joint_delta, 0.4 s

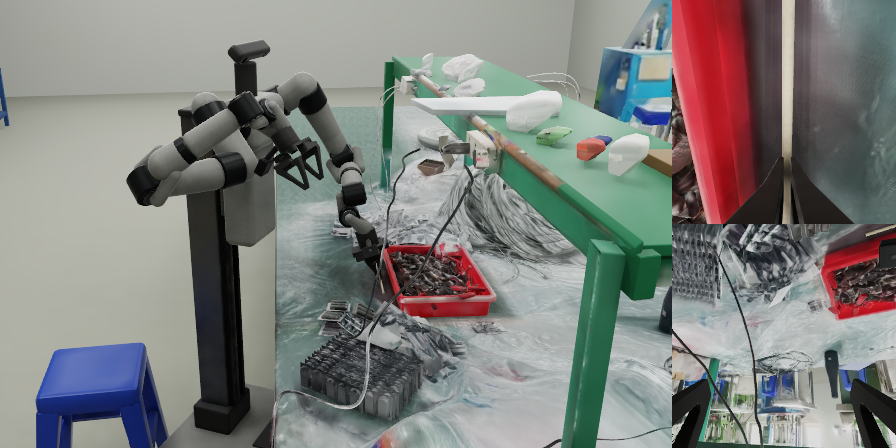R joints 48 80 113 -139 22 -67 -92, 283 -246 373, 59 0 -81, -2 100 -2, 89. L joints -25 23 -64 -110 16 84 5, 370 17 33, 32 1 -95, -88 -38 -30, 4. Camera 900 -1702 840, -34 88 -34, 93 36 0

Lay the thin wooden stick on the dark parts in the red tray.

L452515512443536546478496
